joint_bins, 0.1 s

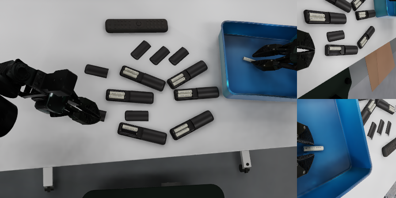R joints -53 -41 61 -44 -25 -1 59, 571 -275 22, 25 62 -74, 93 -37 0, 20. L joints -35 55 -49 -74 17 -17 -79, 382 227 54, -21 -70 -68, -96 28 0, 0. Camera 161 220 872, 31 -16 -94, -6 -99 14

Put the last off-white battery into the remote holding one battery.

129 128 128 128 128 127 128 9 128 128 128 128 128 128 128 0
